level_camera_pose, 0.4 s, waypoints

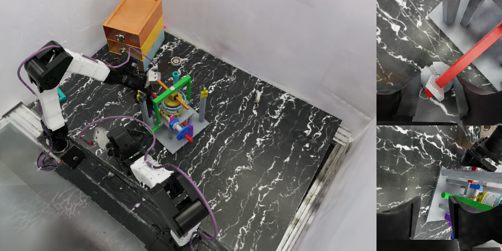R -186 989 555, -28 61 74, 32 -67 67, 50. L -144 1072 804, 75 66 3, 2 2 -100, 54. Camera 1105, 1 85 53, 100 -1 0
R453747389472561574532433567050 L464768451575566503502502400054

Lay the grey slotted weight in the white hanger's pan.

L463769450574567503502501400068
